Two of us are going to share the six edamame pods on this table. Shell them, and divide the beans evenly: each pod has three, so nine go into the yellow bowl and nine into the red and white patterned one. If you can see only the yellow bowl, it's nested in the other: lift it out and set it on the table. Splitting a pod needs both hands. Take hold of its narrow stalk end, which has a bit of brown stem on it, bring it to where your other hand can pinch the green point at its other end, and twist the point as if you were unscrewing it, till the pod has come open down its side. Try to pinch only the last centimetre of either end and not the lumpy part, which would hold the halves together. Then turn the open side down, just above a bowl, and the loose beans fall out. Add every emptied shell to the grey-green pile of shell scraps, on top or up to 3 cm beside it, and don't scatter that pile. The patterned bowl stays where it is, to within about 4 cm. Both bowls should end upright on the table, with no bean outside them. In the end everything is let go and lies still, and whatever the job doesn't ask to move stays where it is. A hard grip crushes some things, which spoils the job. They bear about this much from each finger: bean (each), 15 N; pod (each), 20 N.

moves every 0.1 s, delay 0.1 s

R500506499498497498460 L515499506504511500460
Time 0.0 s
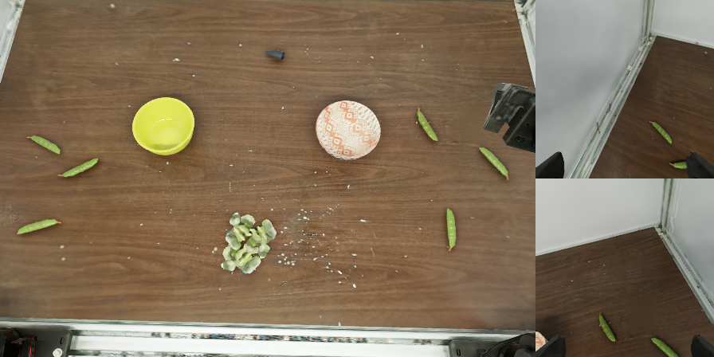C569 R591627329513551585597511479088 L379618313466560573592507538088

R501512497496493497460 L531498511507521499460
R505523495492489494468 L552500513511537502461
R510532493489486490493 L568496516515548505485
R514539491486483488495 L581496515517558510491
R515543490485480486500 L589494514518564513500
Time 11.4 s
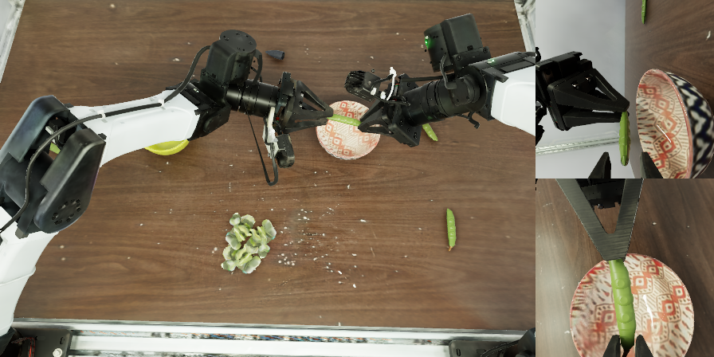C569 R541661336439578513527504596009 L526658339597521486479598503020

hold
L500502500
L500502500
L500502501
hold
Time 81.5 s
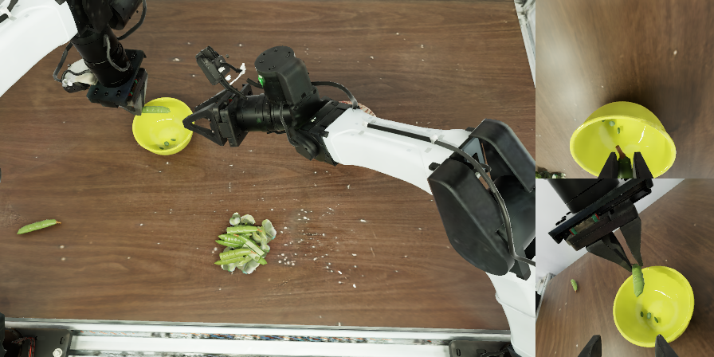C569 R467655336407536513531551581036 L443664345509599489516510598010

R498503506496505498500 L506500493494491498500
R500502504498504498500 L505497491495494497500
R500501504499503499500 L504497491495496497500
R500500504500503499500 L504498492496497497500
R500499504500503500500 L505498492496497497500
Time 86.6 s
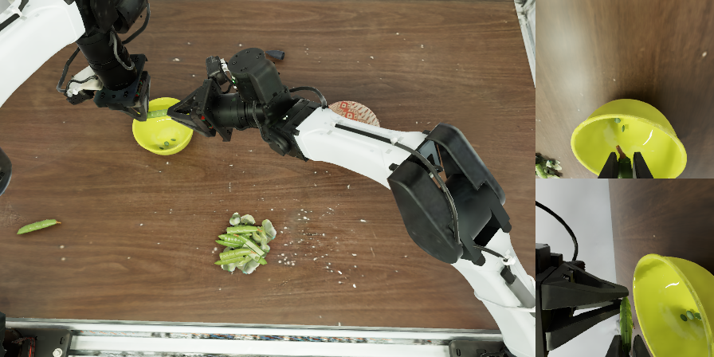C569 R457660341407533514534594504006 L444664343512598484508515599010

R499496498563479492500
R499496497570476491500
R499496497574475491500
R499496496576474491500
R499496495577474491500
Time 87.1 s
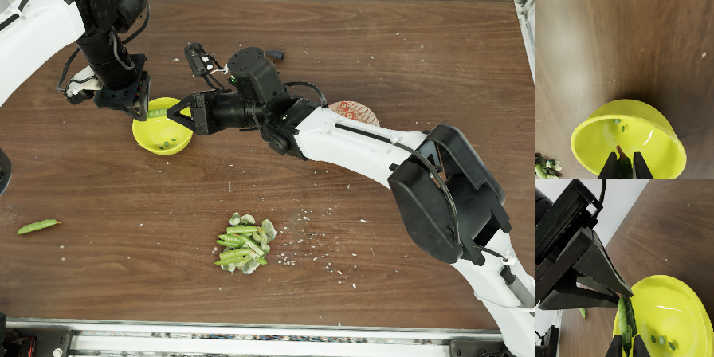C569 R457659341407534514533561572006 L444664343512598484507515599010

R499496494577473490500
R499496494576474491500
R498496492575474491500
R498496492563477492500 L502499499
R498496491553480493500 L502499499
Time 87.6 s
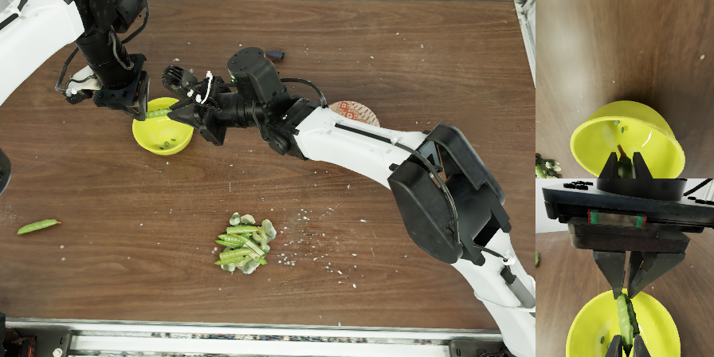C569 R457660341407535515510484598006 L443664343512598484507515599008

R498495491536486496500 L503499499
R499494492523491498500 L503499499
R499494493513494499500 L503499499
R499494493507496500500 L502499499
R499494493505497500500 L502499499
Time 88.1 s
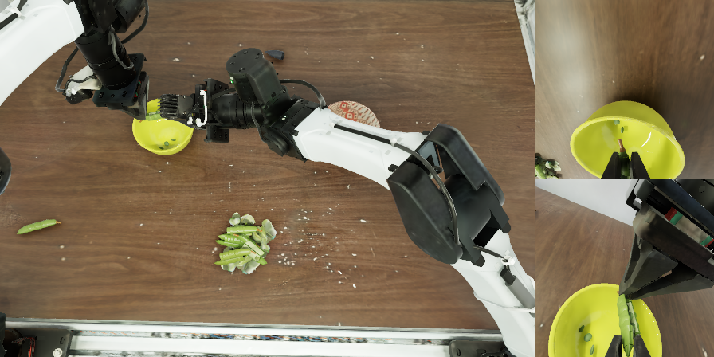C569 R457660341408535515499458591006 L443664343512598484507515599006

R499494493503497500500 L502499499
R499494493502497500500 L502500499
R500494494 L502499499
R500494496
R501492498
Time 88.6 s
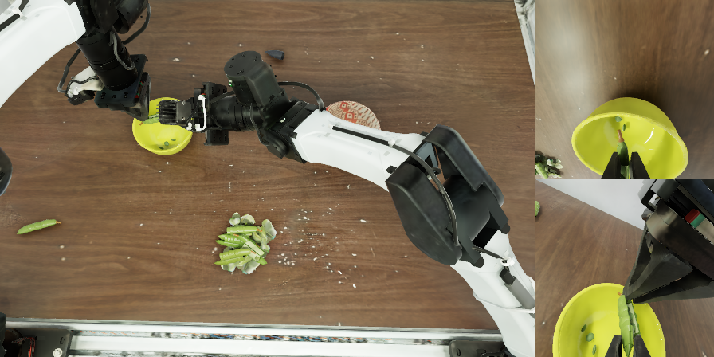C569 R456661339408536514496456589006 L445664342513598483508516598006

R502490501 L496500502
R503491503 L495500502
R503491504 L495500502
R503491504 L495500502
R502492503 L495500502
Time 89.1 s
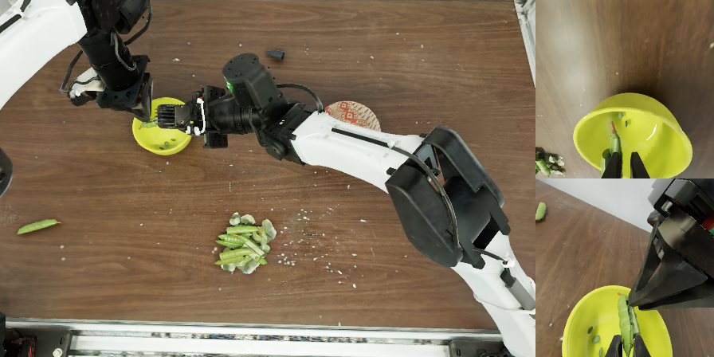C569 R456661338408536513495456590006 L445664342514597483508516598006

R500492502 L496500502
R500493501 L497500502
R500495502 L497501501
R500496502 L497500501
R500497502 L498500501
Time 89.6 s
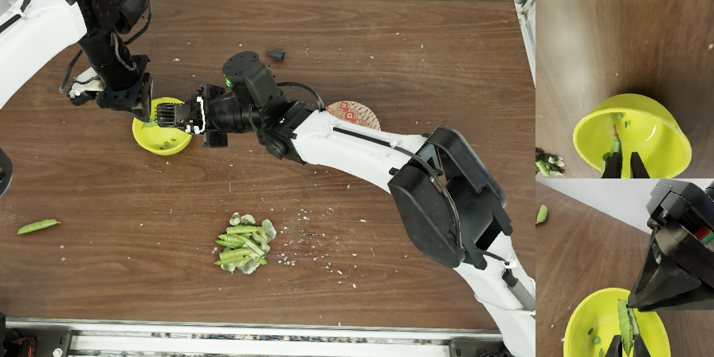C569 R456660337407536512494456590006 L445664342513598483508516598006

R500498503
R500499504
R500501504
R501505504
R501507504 L501500498
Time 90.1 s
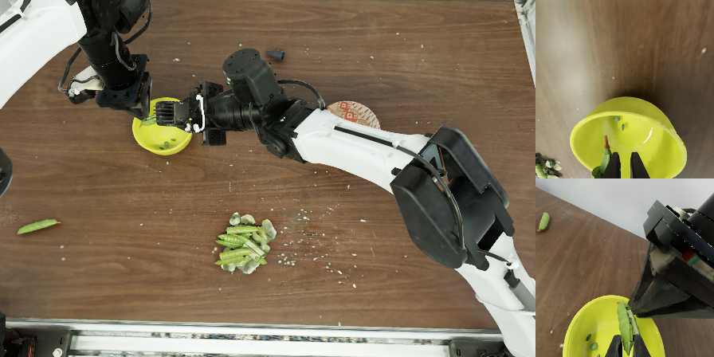C569 R456657337406533511494455589006 L445664343512598484508515599006

R501508504 L501500498
R501508504
R501508503 L500498501501500500500
R501508503 L500497504
R501507503 L499490508504500498500
R501507502 L498484512506499498500
R501507502488505500500 L498479512507499497500
R501508501477508501500 L499474513508499497500
R501508500459513504500 L500474510508500497500
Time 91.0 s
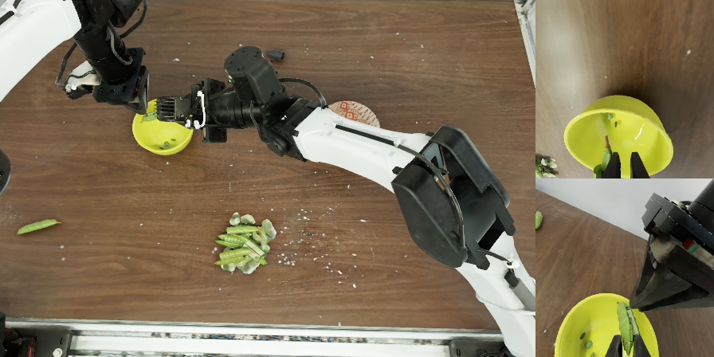C569 R456657339407534514499459591006 L444662346514598488507511599006

R501508500445518506500 L500474507507500497500
R501508500432522508500 L500478503505500498500
R500508500425524509500 L500480503505500498500
R500508499421525510500 L501481502505501498500
R500508500419526510500 L501482501504501498500
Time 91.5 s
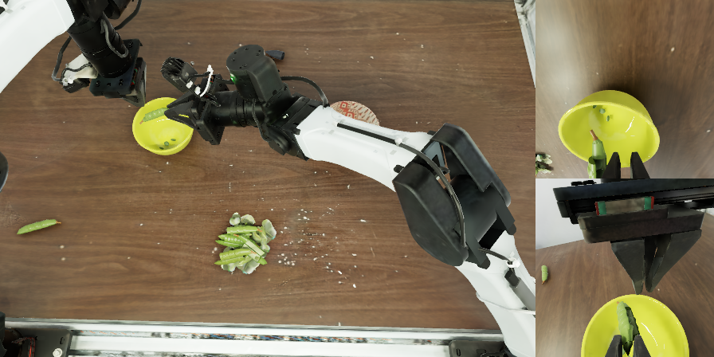C569 R457656340407533514525529592006 L444660348515599491506508599006

R500509500418526511500 L501483501504501498500
R500509500418526511500 L501484501504501498500
R500510499418526511500 L501485501503501499500
R499510498418526511500 L501489501
R499510497419525511500 L501496500
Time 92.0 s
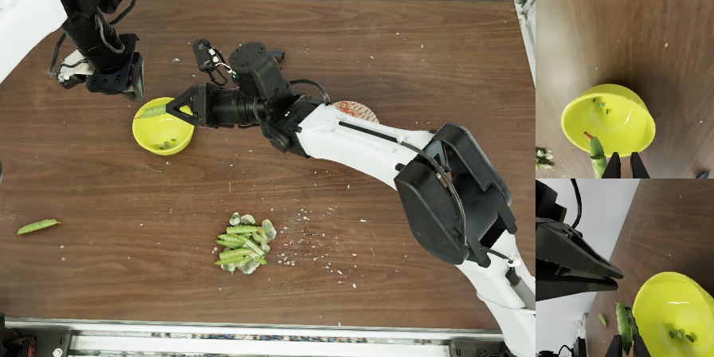C569 R457656341406532515535591521006 L444655348516599495506504600006

R498510496421524510500 L500502498
R498510496434520509500 L499504497
R498510496445516507500 L500504498
R498510496464510504500 L500504499
R498510496478505502500 L500504499
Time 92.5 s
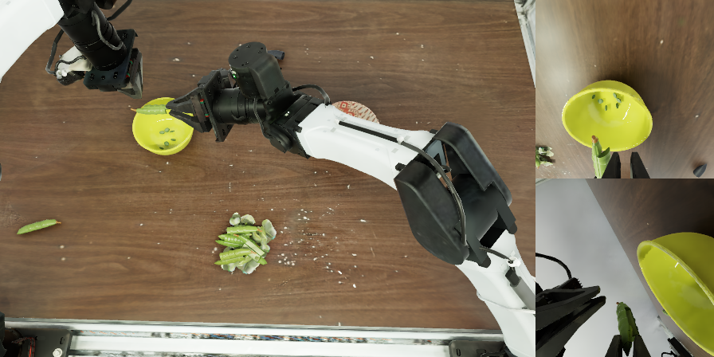C569 R457656342406531515519582446006 L444655348516599495507504600006

R498510496488502501500 L500504499
R498510496494500500500 L500503500
R499511496496500499500 L500503500
R499511496 L500503500
R499511496 L500503500
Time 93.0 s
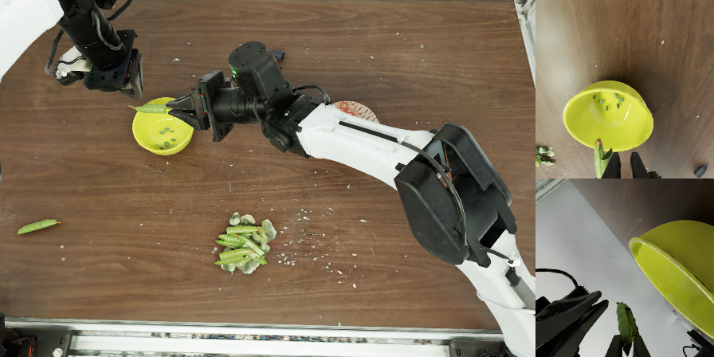C569 R457655342406531515516577438006 L444655348516599495507504600006

R499511496 L500503500
R499510496 L500503500
R499507496 L500503500
R499504497 L500503500
R500501498 L500503500
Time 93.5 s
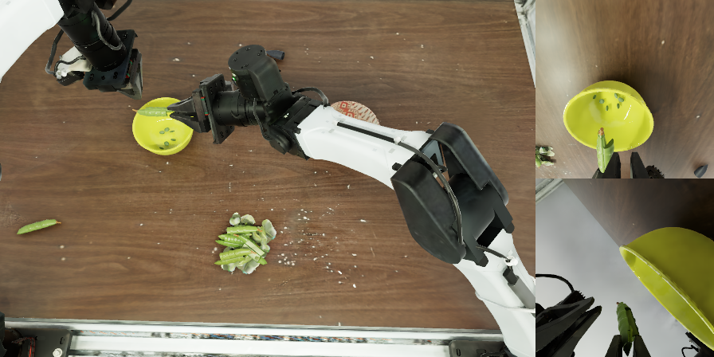C569 R457658342407532515516576437006 L444655348516599495507504600006

L500503500
R503492499508497502500 L495502501503506500536
R504483498515495503500 L490502502505513499536
R511473492527491504500 L480502496508525500523
R516459486536488504500 L473495495512535500500
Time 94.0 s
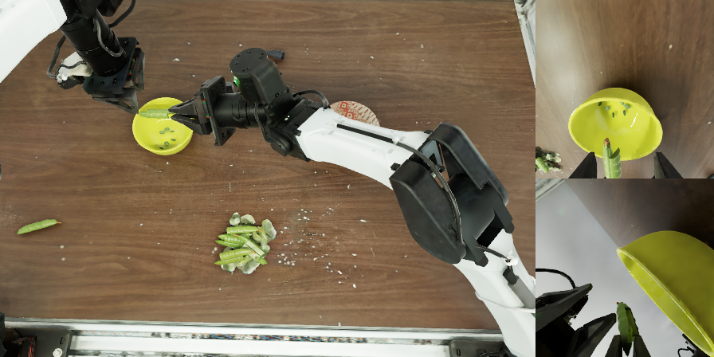C569 R458661341407532515518580443006 L441660346514598490516508598041

R524447478545485505500 L469488488516546499500
R528432475553483507500 L469484485518553499500
R531431471558482508500 L469488481519559499500
R532440468559482507500 L469493480518562500500
R533455464559482505500 L470498479518563501500
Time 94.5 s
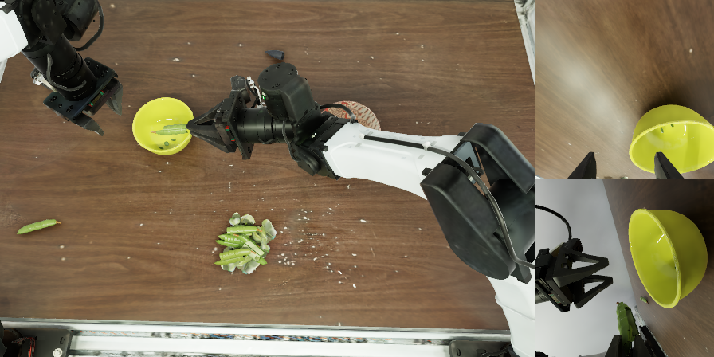C569 R470653329405528512526596489006 L429659333512599490567499574041

R533467462558482504500 L471500479518564502500
R533473461558483504500 L472501478519564502500
R533474461558483504500 L472500479519564502500
R532475461559483505500 L472501480520564503500
R531476461559483506500 L472502481520564504500
